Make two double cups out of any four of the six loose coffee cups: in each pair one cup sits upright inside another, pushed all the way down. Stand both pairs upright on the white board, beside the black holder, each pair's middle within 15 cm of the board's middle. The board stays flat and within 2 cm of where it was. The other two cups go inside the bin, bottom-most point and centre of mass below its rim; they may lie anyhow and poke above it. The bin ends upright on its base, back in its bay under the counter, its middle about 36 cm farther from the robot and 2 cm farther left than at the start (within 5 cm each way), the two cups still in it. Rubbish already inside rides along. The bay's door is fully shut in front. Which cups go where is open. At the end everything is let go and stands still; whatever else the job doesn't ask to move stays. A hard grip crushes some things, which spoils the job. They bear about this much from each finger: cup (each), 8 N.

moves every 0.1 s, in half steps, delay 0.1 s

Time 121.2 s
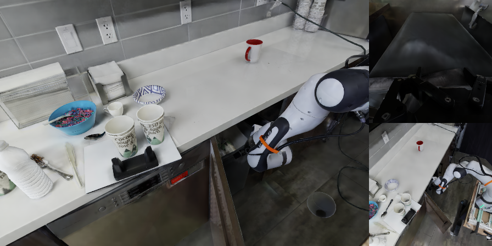C540 R562716430475589539415499448088e605572357

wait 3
R505486492
R506474487503500501500
R507452481506500501500
R508430476507500503500
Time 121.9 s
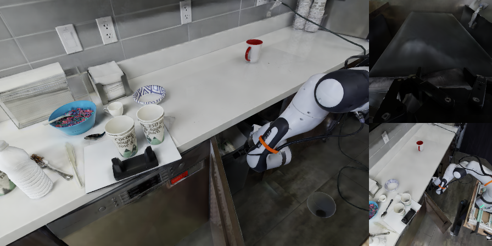C540 R561716430475588540415499448088e605571357

R505418482509500503500
R505410490508500505500
R499424510509500506500
R491438527510500505500
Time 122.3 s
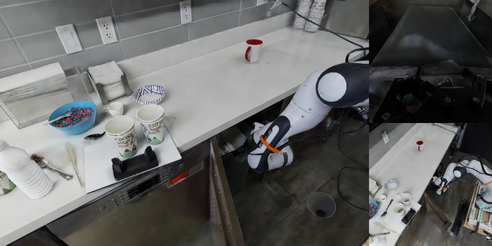C540 R558707431472584546415500448088e605567357

R492466532508500505500
R493492533505500504500
R499516524
R504536517
